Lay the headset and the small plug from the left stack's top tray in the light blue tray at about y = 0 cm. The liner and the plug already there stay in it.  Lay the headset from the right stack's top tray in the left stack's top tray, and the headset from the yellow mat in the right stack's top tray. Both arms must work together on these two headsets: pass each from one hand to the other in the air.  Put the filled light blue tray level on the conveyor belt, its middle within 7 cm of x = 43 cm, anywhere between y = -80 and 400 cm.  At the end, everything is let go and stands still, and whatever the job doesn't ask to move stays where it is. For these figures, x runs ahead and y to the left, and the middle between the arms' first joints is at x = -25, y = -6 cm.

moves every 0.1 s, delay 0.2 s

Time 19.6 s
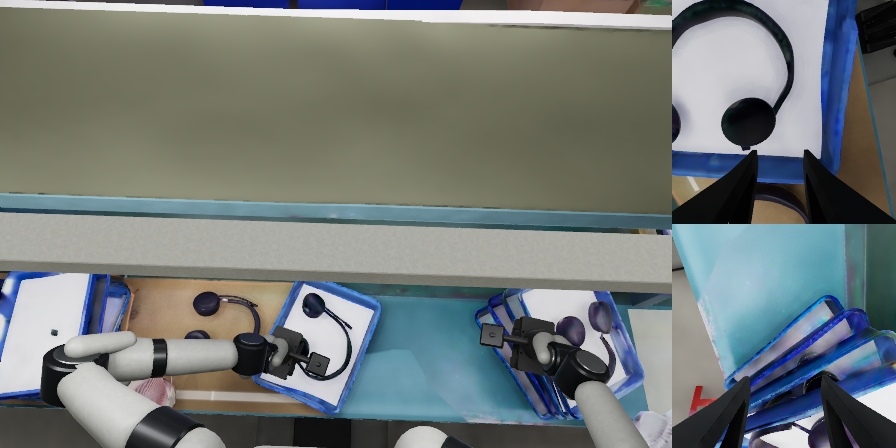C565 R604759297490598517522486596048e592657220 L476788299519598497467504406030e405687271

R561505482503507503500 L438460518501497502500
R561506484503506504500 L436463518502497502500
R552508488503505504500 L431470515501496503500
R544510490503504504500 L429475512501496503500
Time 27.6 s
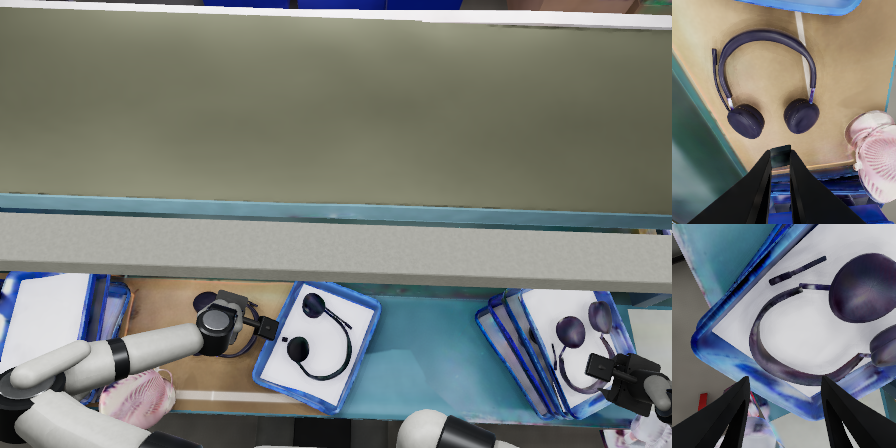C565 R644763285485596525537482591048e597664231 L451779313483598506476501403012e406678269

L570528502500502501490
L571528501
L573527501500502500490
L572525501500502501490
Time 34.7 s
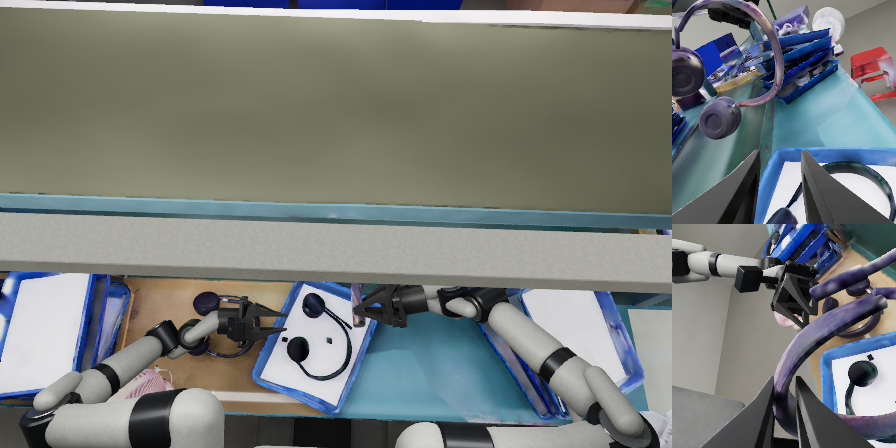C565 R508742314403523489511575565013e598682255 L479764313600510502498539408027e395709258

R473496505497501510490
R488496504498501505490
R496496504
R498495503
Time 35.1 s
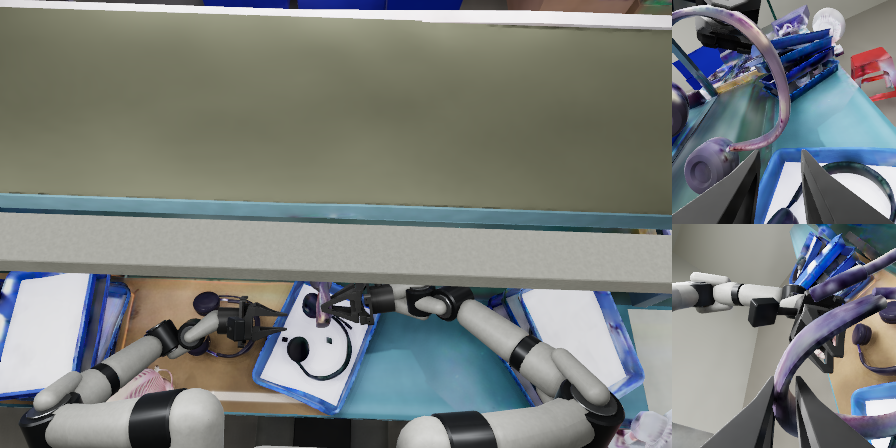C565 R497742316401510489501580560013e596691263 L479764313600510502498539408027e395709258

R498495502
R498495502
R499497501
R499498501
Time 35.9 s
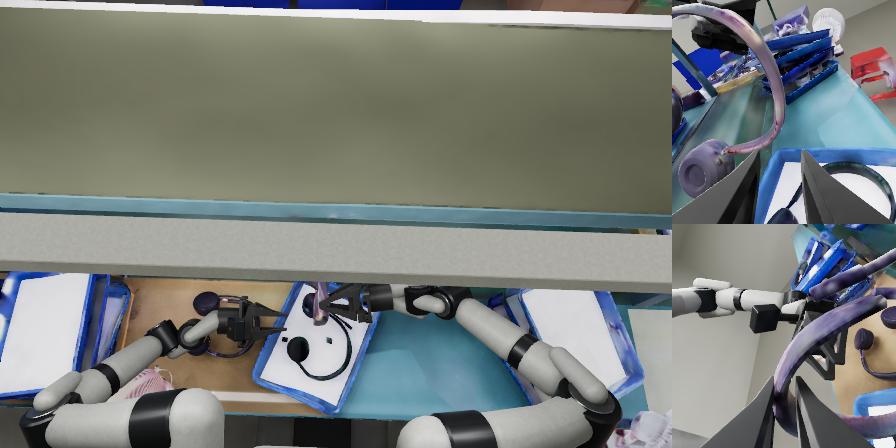C565 R496741316401509489501580560013e596692263 L479764313600509502498539408027e395709258

L508500500501500502519
L516500500503500504519
L528501501503500504512
L535502503503500504500
L535502502502500502500
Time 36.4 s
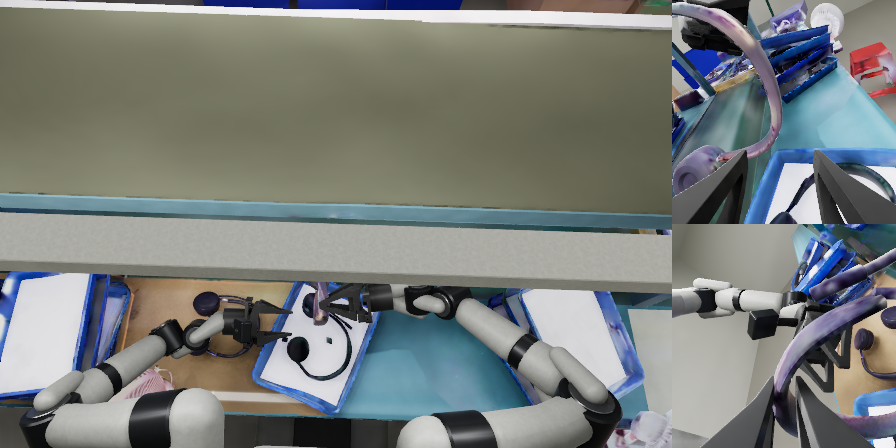C565 R496741316401509490501580560013e596692263 L485764312599513502496541409045e396710259

L528501502
L517502502
L512502501
L506501501
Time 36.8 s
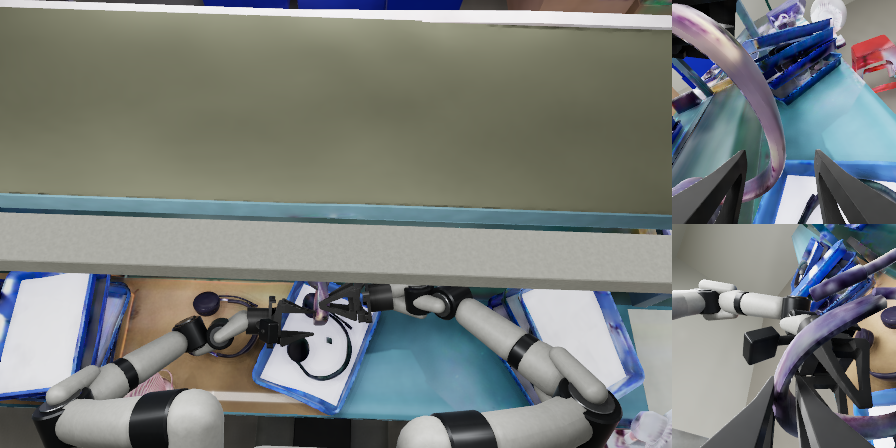C565 R496741316401509490501580560013e596692263 L496765313599514502495543410045e398713261

L502501500
hold
hold
L501501500500499501460
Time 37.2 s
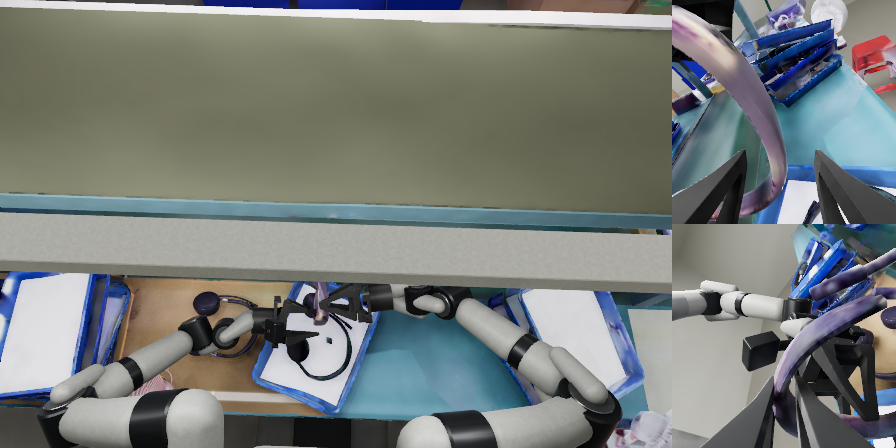C565 R496741316401509490501580560013e596692263 L497765313599514502495543410045e398715261

L501501500500499501460
L500500500500500501469
L500501500500500501487
L500501499500500500487
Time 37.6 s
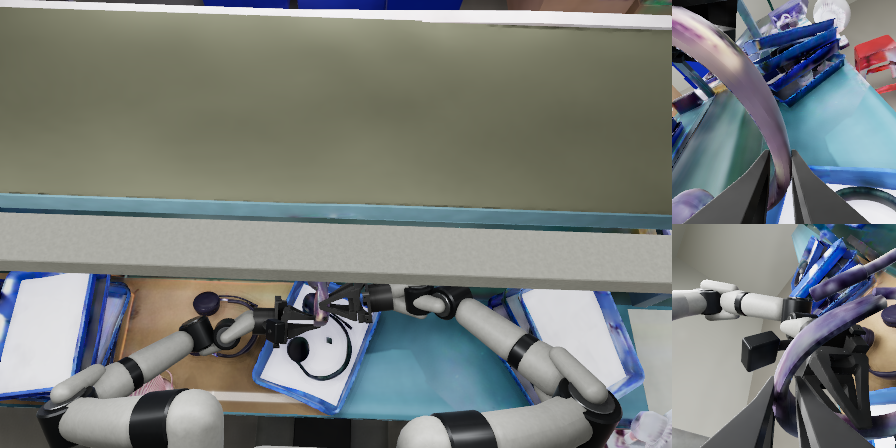C565 R496741316401509489501580560013e596692263 L497765313599514503496543410014e399714261

L500501499500500500487
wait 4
R500500500501500500523
R500500500501500500523
R501501500500500499520
R501503498 L500498503
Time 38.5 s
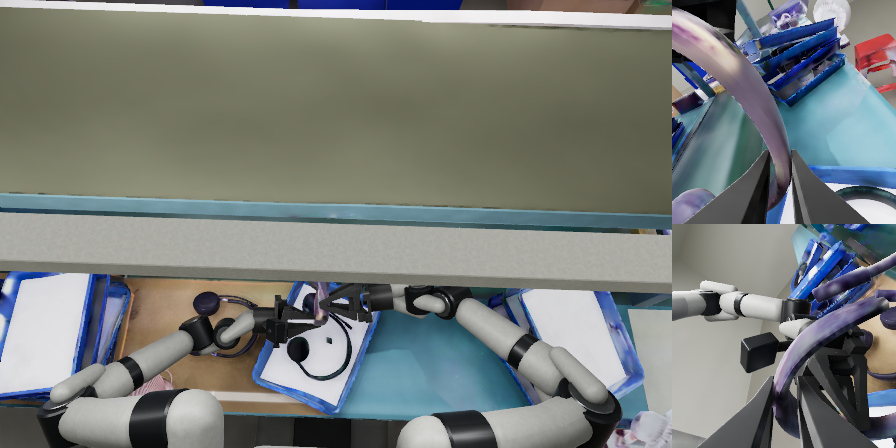C565 R496741317401508490501579561032e596692263 L498765312599515502496543410014e399714261

R501502497 L500499502
R501502498 L499499502
R500502498 L499499502
R509500500 L491498501
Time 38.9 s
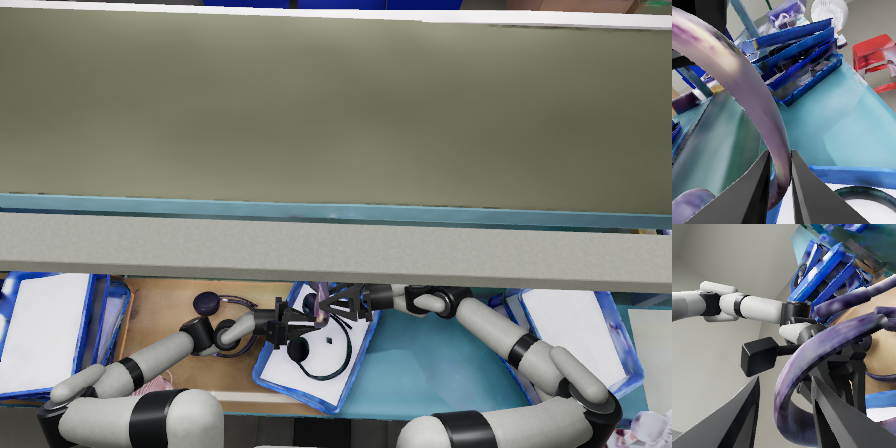C565 R497741317401509490501579561035e596691263 L498765312599515502496543410014e398714261

R518499502 L482497500
R535498504 L461491499497498503490
R546497507 L446487498494495506490
R540499507 L436481497490491511490
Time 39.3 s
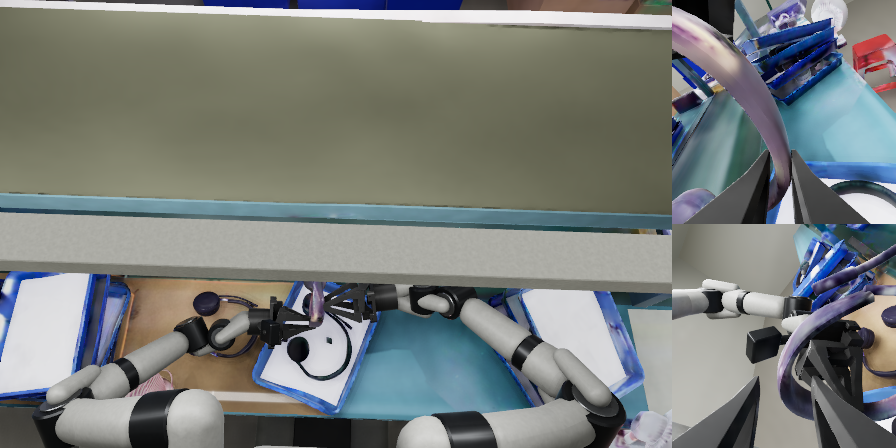C565 R502740316401508489499580560035e597689261 L491765312599516503496541409014e396708259

R526499505 L435478496486488514490
R511499501 L434478496485487516490
R504499500 L433478498485487516490
L434478496485487515490
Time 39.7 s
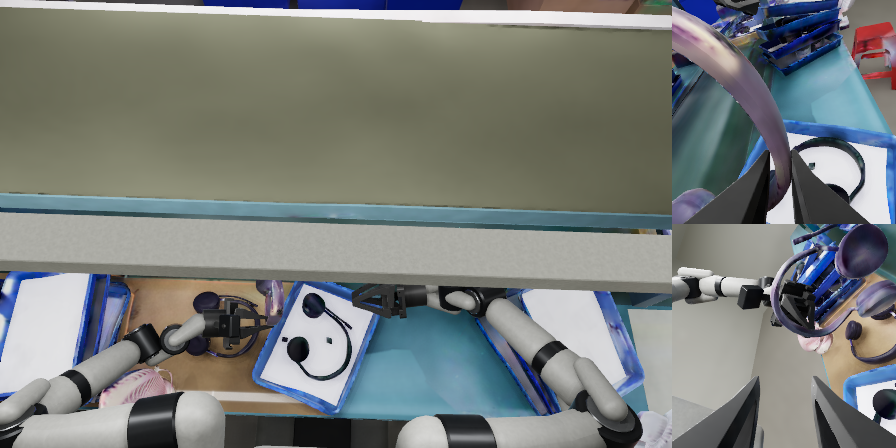C565 R513739318401509490501580560035e598686258 L466758312593534513505524403014e393685249

L434477496485487515490
L434477496485487515490
L435476496485487515490
L436476496485487515490
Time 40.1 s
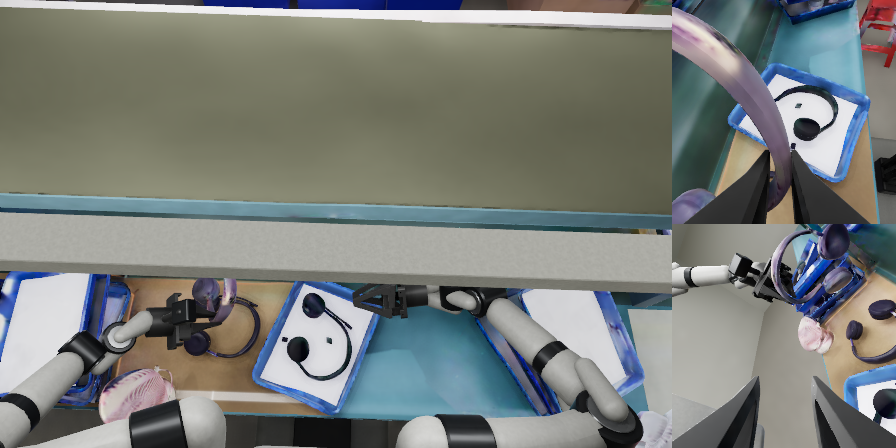C565 R513740318401509490501580560035e598686257 L439750310581556518519504402014e396665237

L435475498486487515490
L433477497486487515490
L433479496486486515490
L434485496485486515490
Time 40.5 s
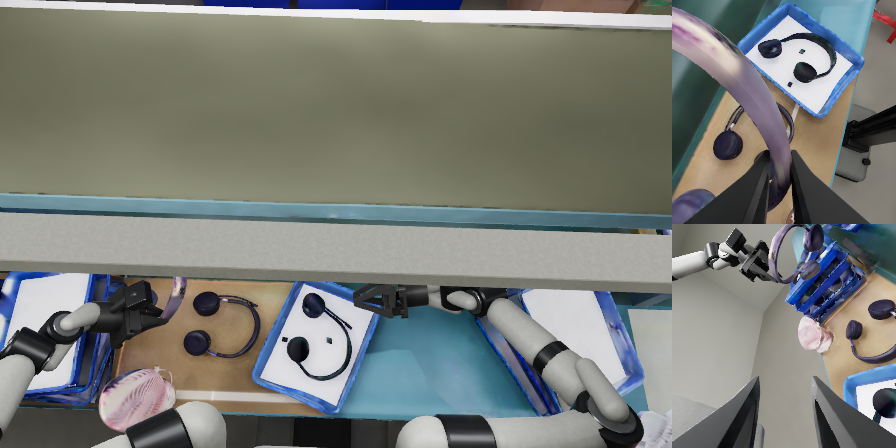C565 R514739318401509490501580560035e598686257 L414742309563576516537489408014e400655230

L434492496485486515490
L433504494484487515490
L435514492483487515490
L441527493483488513490
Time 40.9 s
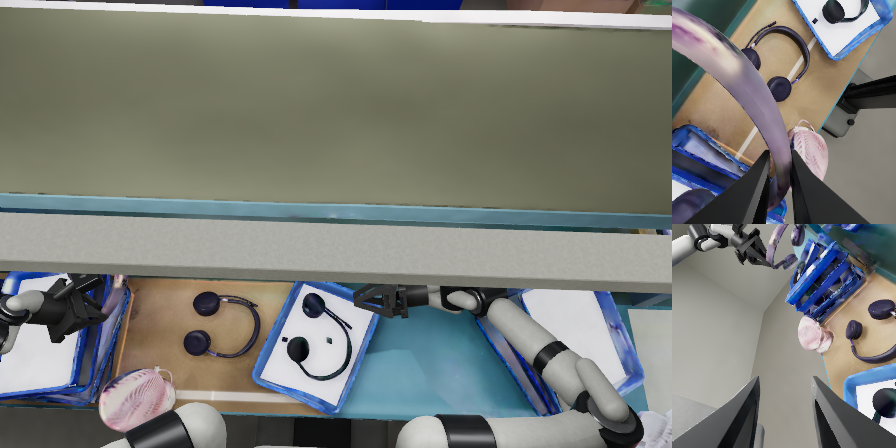C565 R514739318401509490501580560035e598685257 L385738308541591510558482421014e401653231

L443532495485488512490
L444537494485488512490
L445539493485488512490
L457539495487490510490
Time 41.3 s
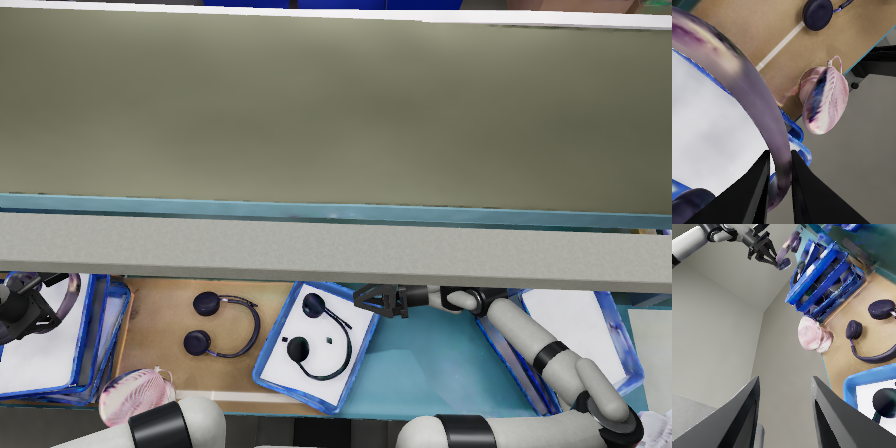C565 R514739318401509490501580560035e598685257 L360748306521598495575480436014e396662240

L468540494489492507490
L488532496494496503490
L500524498
L503511499
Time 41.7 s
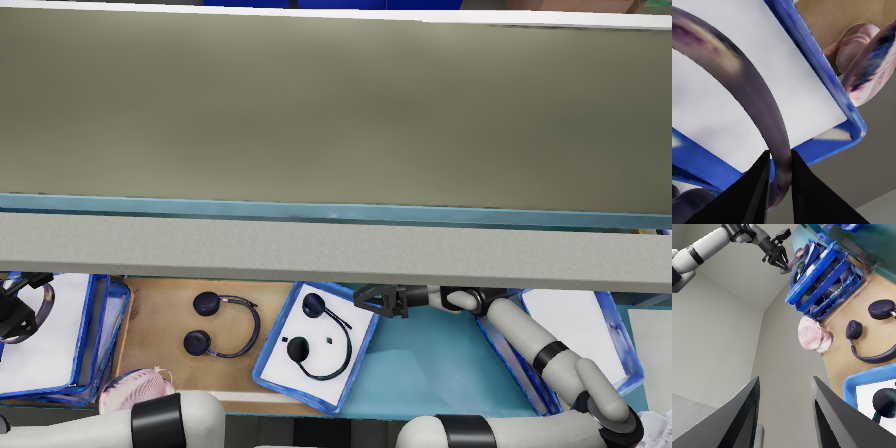C565 R514739318401509490501580560035e598685257 L347762305512598483583481448013e392674248

L499502500
hold
L498499499
L498499499
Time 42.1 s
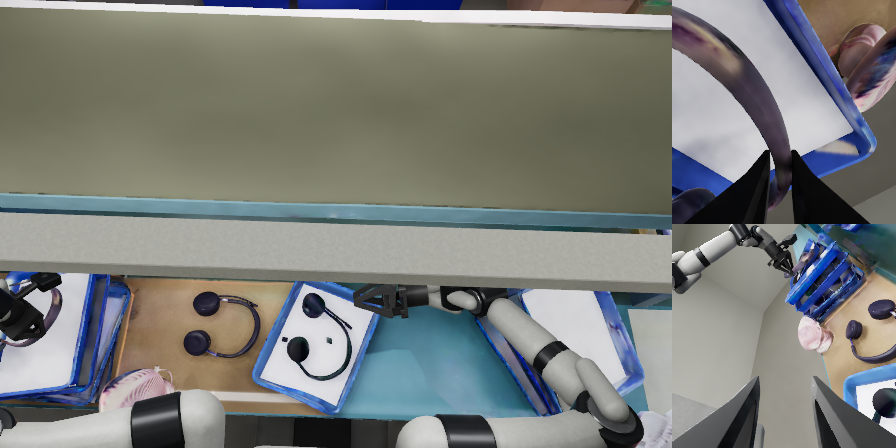C565 R514739318401509490501580560035e598685257 L348765305512598483583481448013e391677249

L498500499
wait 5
L502506500
L504512501500501500490
L509523501
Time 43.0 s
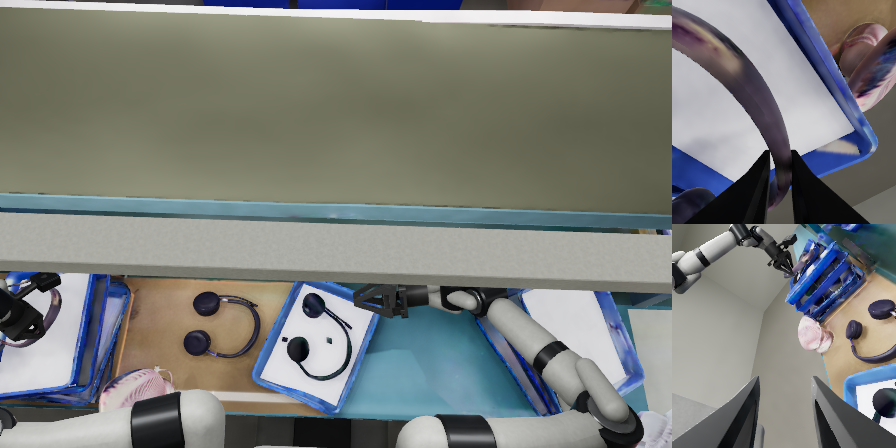C565 R514739318401509490501580560035e598685257 L347765305511598483583482448013e391677250

L512531502499502500490
L514532499
L512527499
L507517500
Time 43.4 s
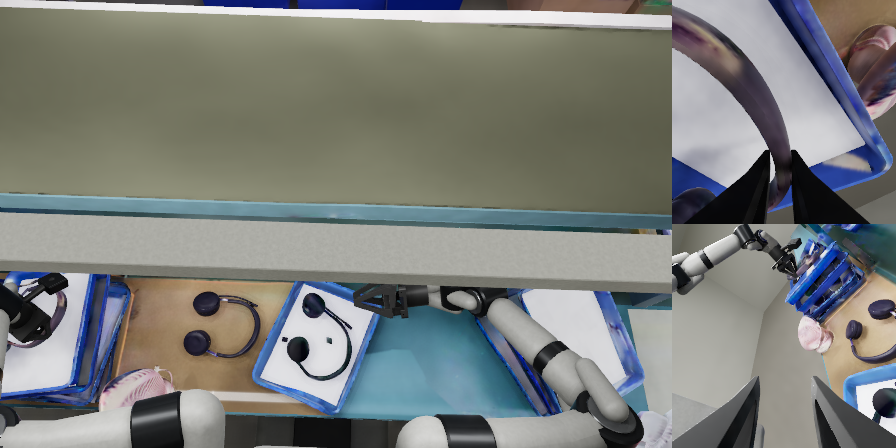C565 R514739318401509490501580560035e598685257 L350774305510598483583482447013e391680250

L503510499
L501505499
L501504500
L501503500
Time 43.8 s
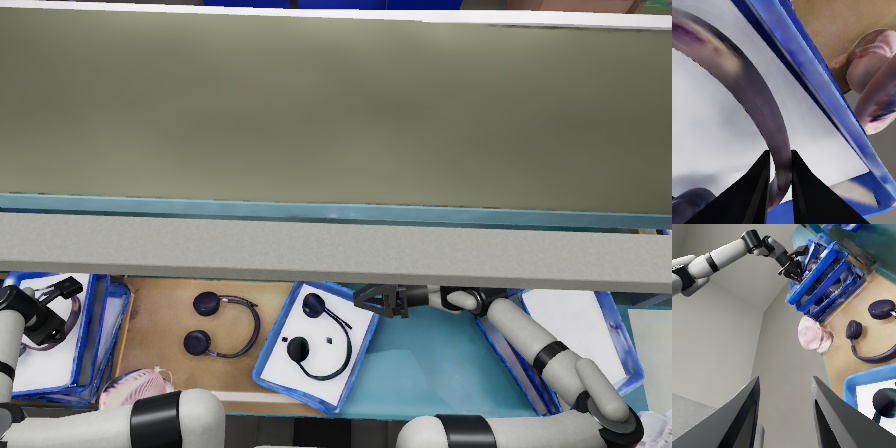C565 R514739318401509490501580560035e598685257 L352778305510598482582482446013e391683251

L501502499
L501502499
L501503500
L501502500
L501501499
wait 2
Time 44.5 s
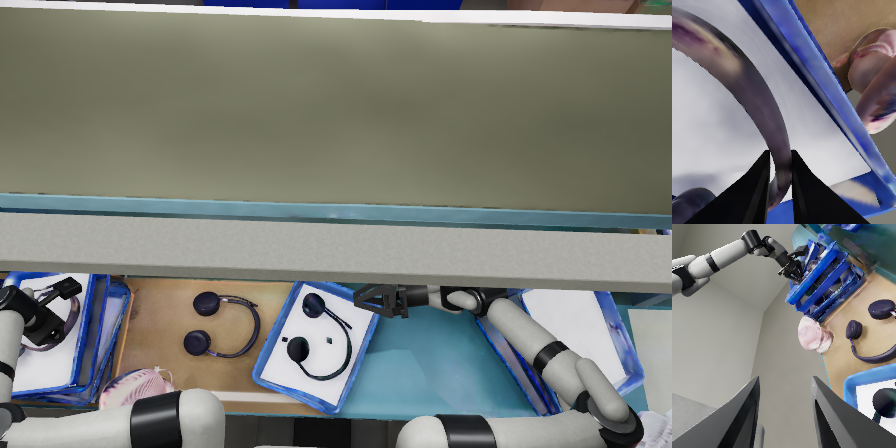C565 R514739318401509490501580560035e598685257 L352778305510598482583482447013e391683251

L501500500500500499519
L501501500500500499519
L500501500500500500517
hold
hold
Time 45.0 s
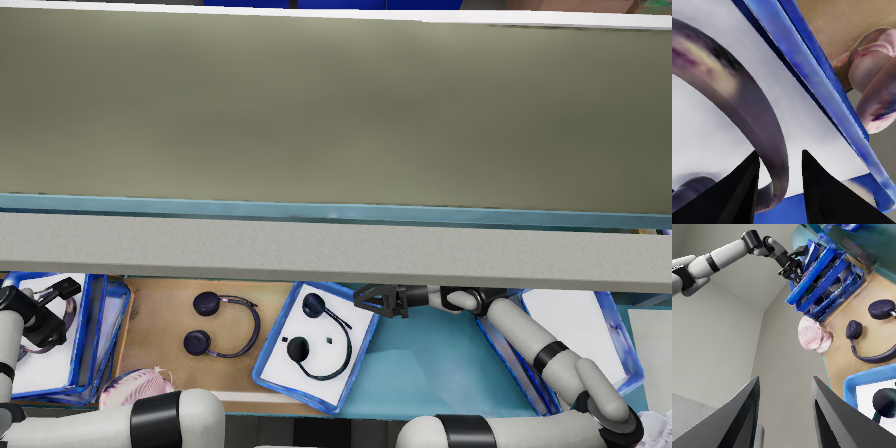C565 R514739318401509490501580560035e598685257 L351778305510598482583482447030e391683251

hold
hold
L499491501
L498482503
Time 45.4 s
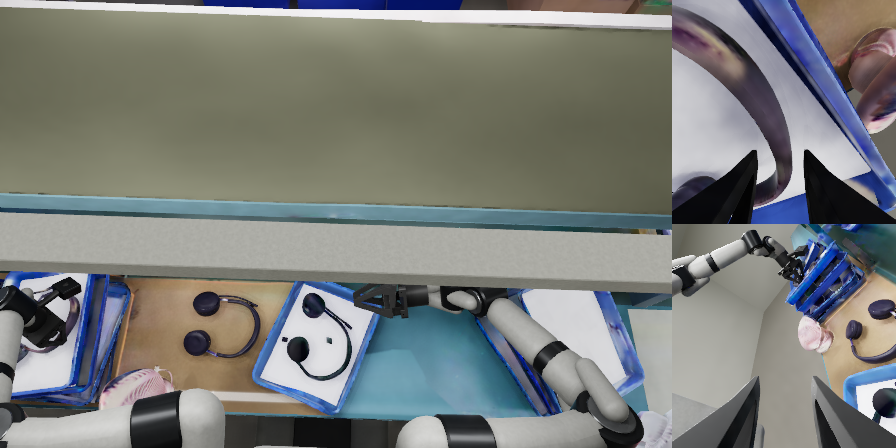C565 R514739318401509490501580560035e598685257 L351778305510598482583482447030e391682251

L509465506
L517449510
L540461507
L558484500
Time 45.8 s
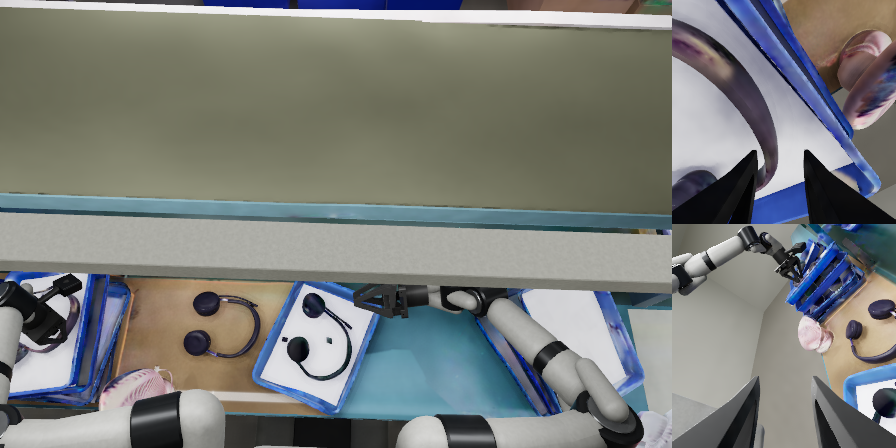C565 R514739318401509490501580560035e598685257 L356769307511598481582481446030e391678249

L568504496502504500500
L568510499504507500500
L563513501507510500500
L560517501509513501500
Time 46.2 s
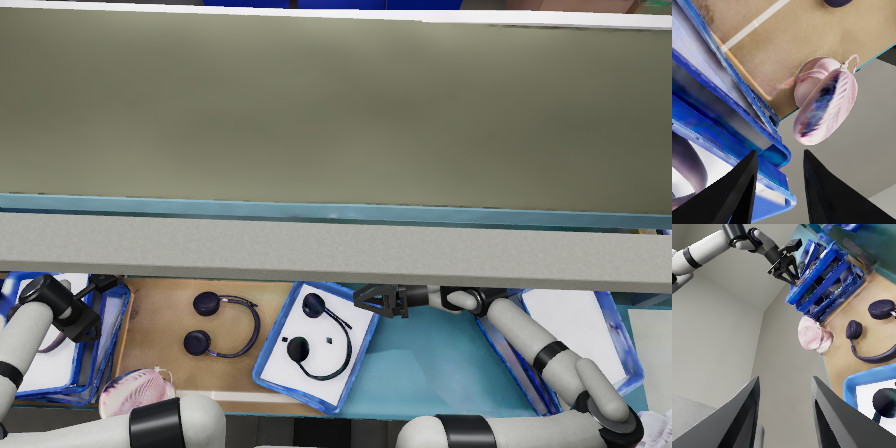C565 R514739318401509490501580560035e598685257 L383769305511598483579481442030e393670245

L562524498509515500500
L563525500510516499500
L564525501510516499500
L566527500509516499500
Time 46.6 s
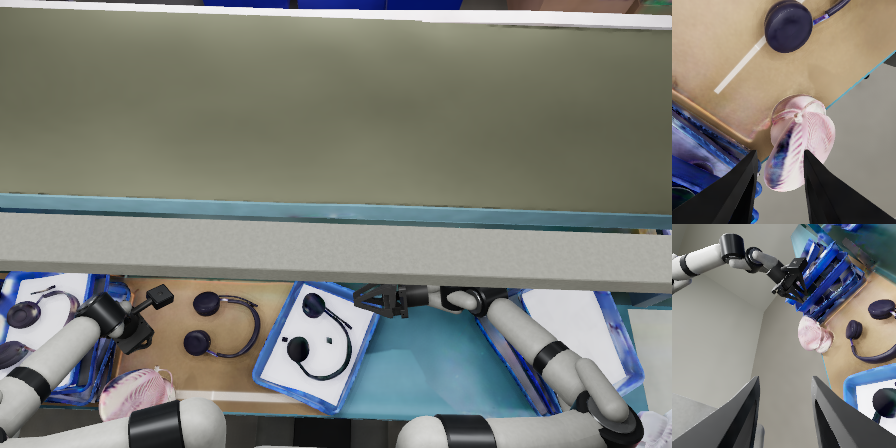C565 R514739318401509490501580560035e598685257 L406777304507600494567490426030e393672245

L566529498508515499500
L566529497508515500500
L554532497507513500500
L544534497505510499500
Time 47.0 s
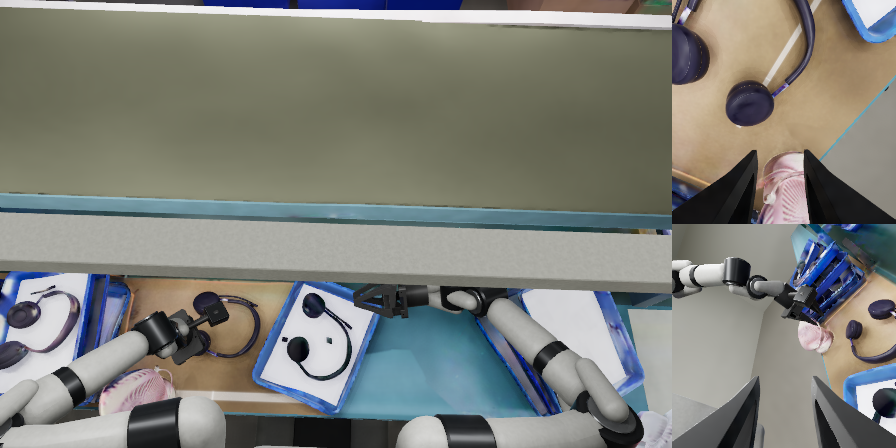C565 R514739318401509490501580560035e598685257 L432788304507600505549501413030e392683250

L521529498502505500500
L506522499e505514510
L499511501e503502506
L499501504
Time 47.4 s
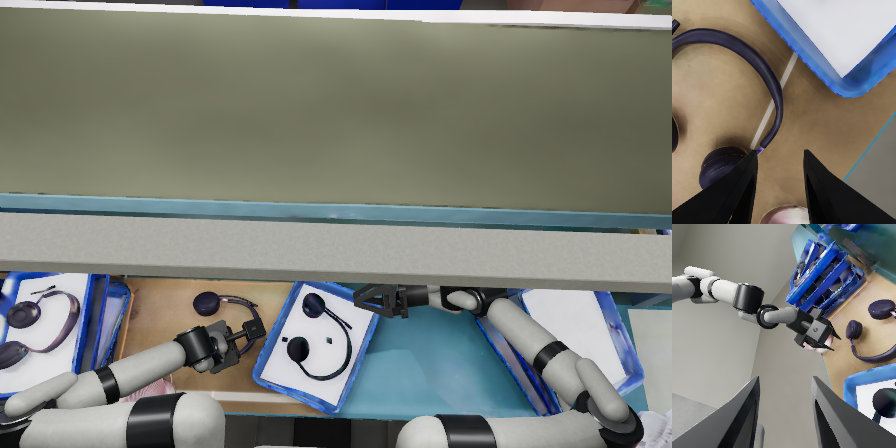C565 R514739318401509490501580560035e598685257 L444800302510599507541502409030e393695256

L500495509
L500497505
L501498504
L501497504
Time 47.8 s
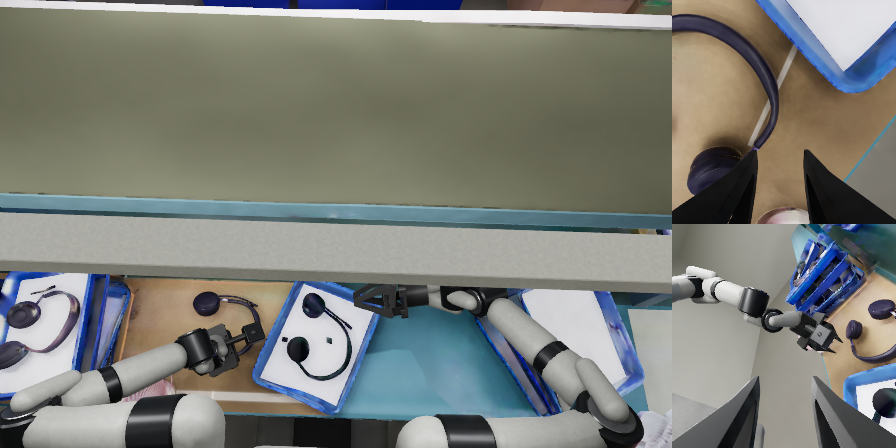C565 R514739318401509490501580560035e598685257 L442801301508599507541503409030e394696257

L500498504
L500498503
hold
hold
hold
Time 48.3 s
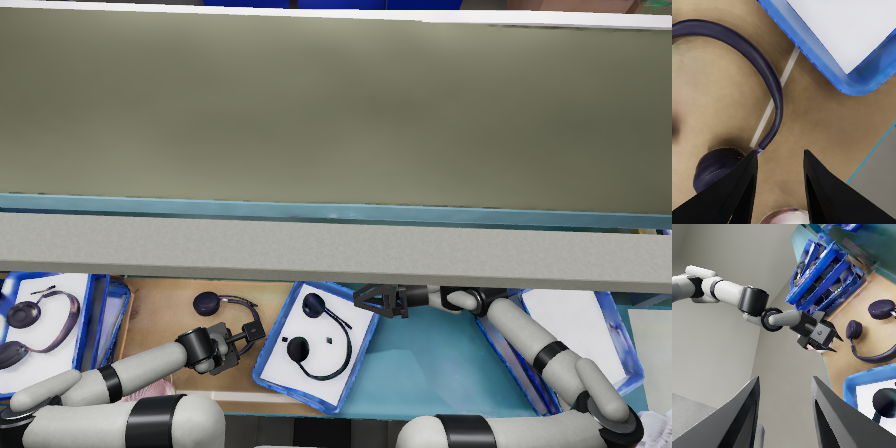C565 R514739318401509490501580560035e598685257 L443801302509599508541504409030e394696257

L501510501500500499506
L502520502500500499506
L503535503
L506544501
L507541500
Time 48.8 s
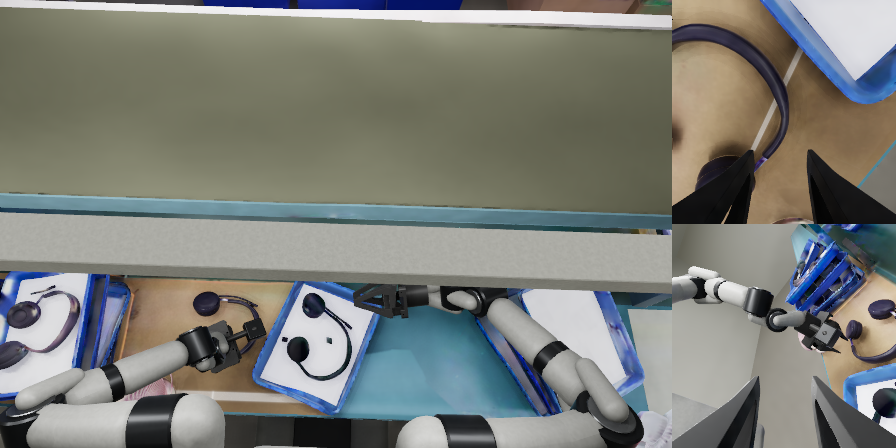C565 R514739318401509490501580560035e598685257 L443807304509599509541504409035e395701258

L507533498
L504522499
L502515499
L502508499
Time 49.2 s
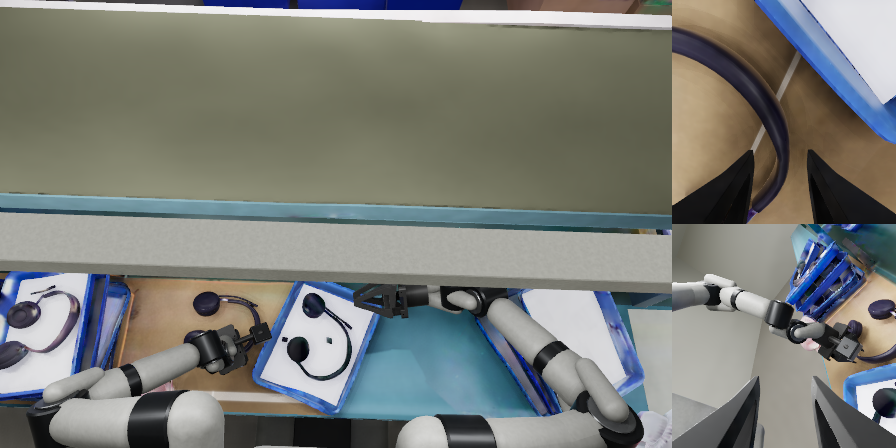C565 R514739318401509490501580560035e598685257 L445819305510599508541503409035e397710260

L500504499
L499503498
L499502498
L499502498
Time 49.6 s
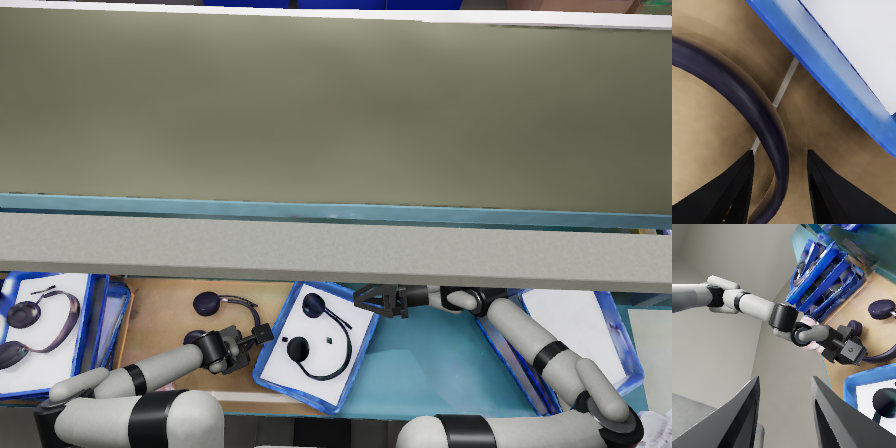C565 R514739318401509490501580560035e598685257 L445821305510599508541503409035e398712261

L499502498
L499502498
L499501499
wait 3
R500500500500500500510 L500500500500500499465
R500500500500500500510 L500500500500500499465
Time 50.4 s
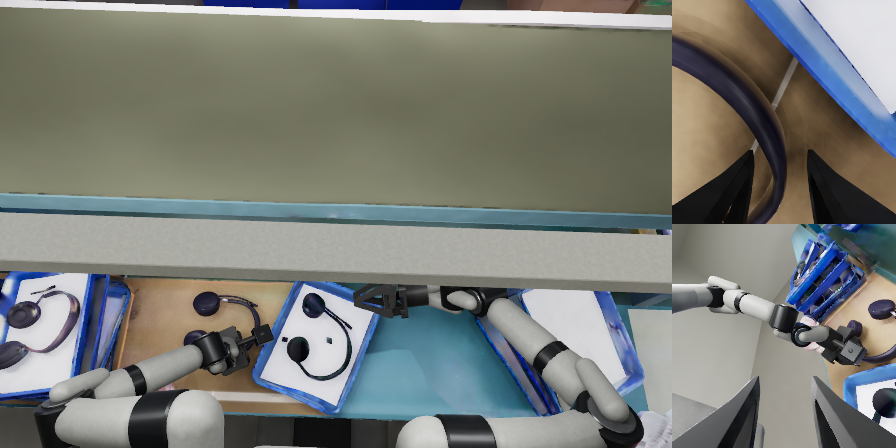C565 R514739318401509490501580560035e598685257 L445821305510599508541503409035e398712261

R500500500500500501506 L500500500500500500478
L501501499500500500492
L500501498499500500492
L499501498499500500492
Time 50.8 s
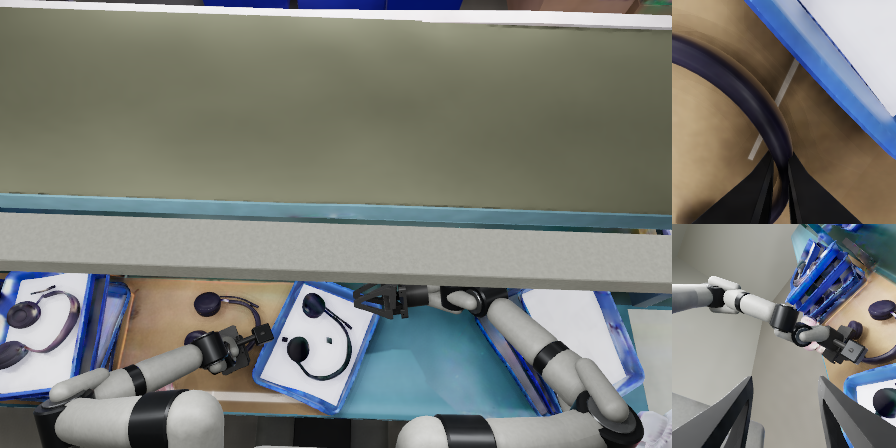C565 R514739318401509490501580560044e598686257 L445821305510599508541504409009e398712261

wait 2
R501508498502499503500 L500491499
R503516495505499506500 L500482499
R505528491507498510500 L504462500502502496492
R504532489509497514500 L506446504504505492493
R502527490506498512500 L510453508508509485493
